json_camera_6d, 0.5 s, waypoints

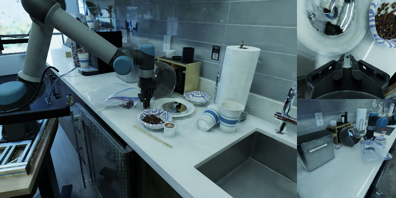R -10 27 1029, -1 91 40, -51 34 -79, 18. Camera 460, 1 -92 -40
{"arm": {"position": [-0.010, 0.027, 1.029], "rotation": [0.859, 0.215, -0.465, -0.513, 0.341, -0.788], "gripper": 0.018}}

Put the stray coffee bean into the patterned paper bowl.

{"arm": {"position": [-0.010, 0.028, 1.030], "rotation": [0.858, 0.215, -0.466, -0.513, 0.342, -0.788], "gripper": 0.000}}
